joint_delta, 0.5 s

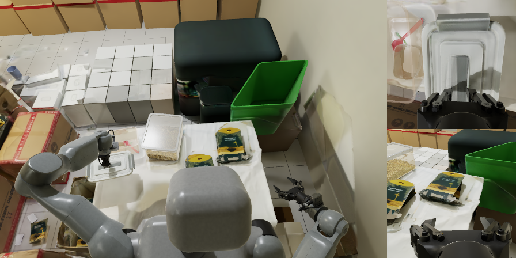R joints 84 -74 -86 117 4 -30 -79, 301 -447 217, 76 31 -57, 39 -92 2, 89. L joints -62 -43 131 -88 -37 26 44, 474 459 164, 6 19 -98, -98 -16 -9, 29. Camera -81 -16 1346, 54 -1 -84, -5 -100 -2

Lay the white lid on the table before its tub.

L707483430588484487401486
